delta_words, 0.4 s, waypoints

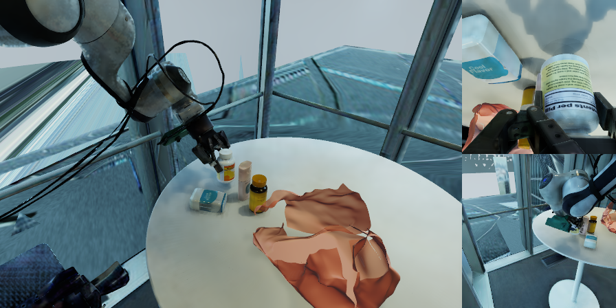R -17 465 686, 54 75 -38, 52 6 85, 56. Camera 544, 0 53 85, 100 0 0

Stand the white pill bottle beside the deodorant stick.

R right 6 down 16 near 2 tipaway 3 cw 4 close 40
